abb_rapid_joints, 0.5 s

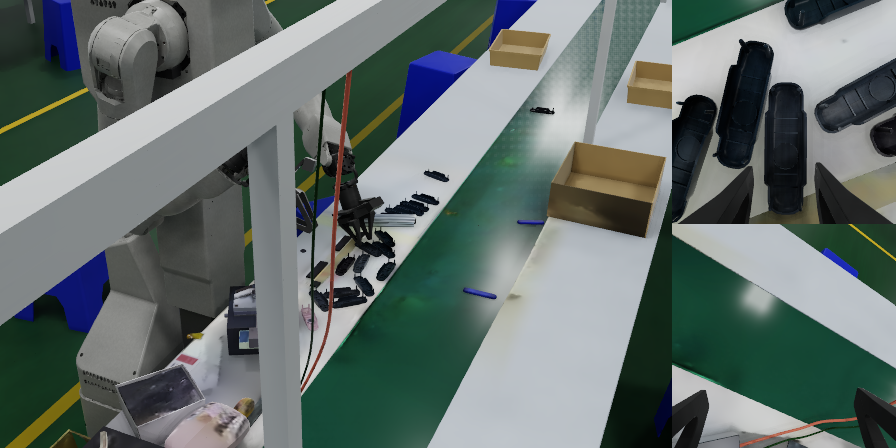R joints 14 8 -8 140 69 -46 67, 453 -244 318, 79 1 -61, 32 -86 40, 89. L joints -8 51 -38 -116 61 42 -32, 378 201 31, 44 -16 -89, -36 -93 -1, 38. Camera 1150 -1560 1169, -38 78 -49, 90 44 0
T_ROB_R: MoveAbsJ [13.7,7.6,-7.8,140.2,69.4,-45.7,67.4], vmax, fine, tool0;
T_ROB_R: g_MoveTo 89.4;
T_ROB_L: MoveAbsJ [-7.8,51.2,-37.8,-116.0,60.7,42.1,-31.6], vmax, fine, tool0;
T_ROB_L: g_MoveTo 38.0;

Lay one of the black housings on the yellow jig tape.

T_ROB_R: g_MoveTo 89.3;
T_ROB_L: MoveAbsJ [-4.9,52.4,-41.9,-114.8,62.0,39.6,-32.1], vmax, fine, tool0;
T_ROB_L: g_MoveTo 22.3;
